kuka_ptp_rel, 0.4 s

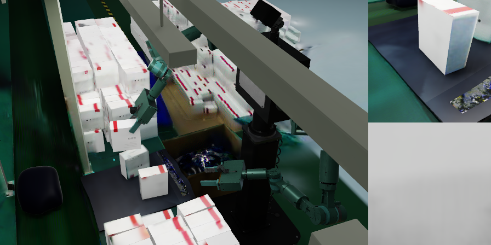R joints -14 85 26 -69 33 100 73, 565 -115 335, 56 -10 -82, -14 -99 3, 63. L joints 85 61 -16 -107 67 54 -93, 318 174 194, 81 -53 -26, -55 -84 0, 80. Camera 873 1409 1403, -28 -77 -56, -94 35 0

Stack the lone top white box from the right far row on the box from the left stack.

R: PTP_REL {A1 -3.45, A2 15.10, A3 0.80, A4 6.66, A5 -7.35, A6 0.70, A7 3.14}
R: GRIP(45.0)
L: GRIP(79.9)
